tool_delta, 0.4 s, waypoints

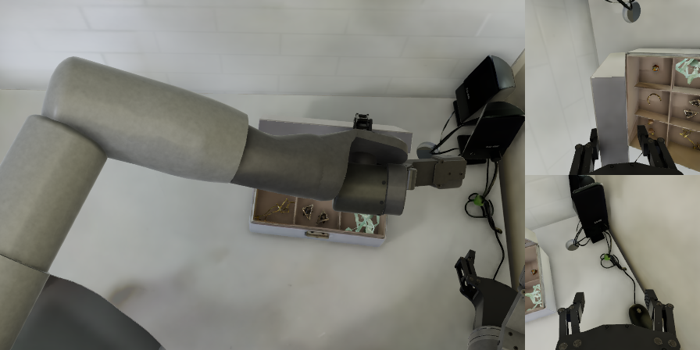R 328 906 165, 32 59 75, 92 0 -39, 72. L 144 914 359, 10 84 53, -9 54 -83, 46. Camera 1119, 0 95 32, 100 0 0

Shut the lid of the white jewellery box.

R500500500500500500501 L500560500511498502500
